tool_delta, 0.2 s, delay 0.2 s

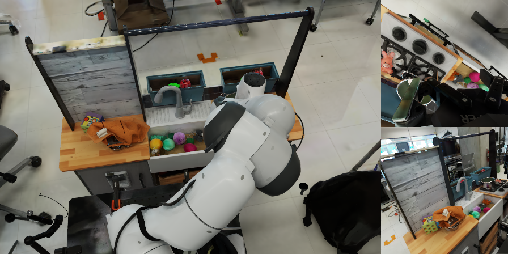R 194 1110 697, -1 100 8, -74 4 -67, 88. Camera 1271, 0 84 54, 100 0 0

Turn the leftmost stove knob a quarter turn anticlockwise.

R498500502500500500501
